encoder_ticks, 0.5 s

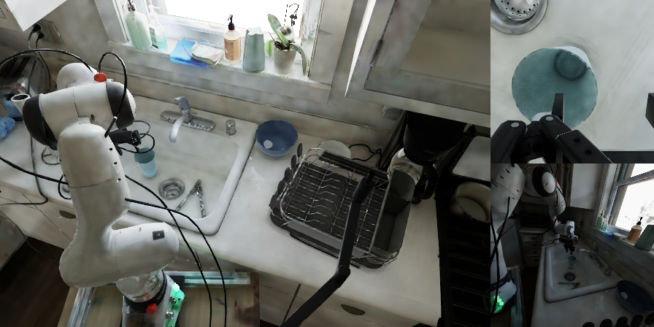R joints 16 33 5 -112 -15 142 24, 567 203 -10, 0 -12 -99, -17 98 -11, 68. Camera -277 -283 1014, 61 0 -79, 1 -100 0
2234,2423,2103,770,1877,3661,2320,68

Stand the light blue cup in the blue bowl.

2229,2481,2093,780,1865,3721,2323,36
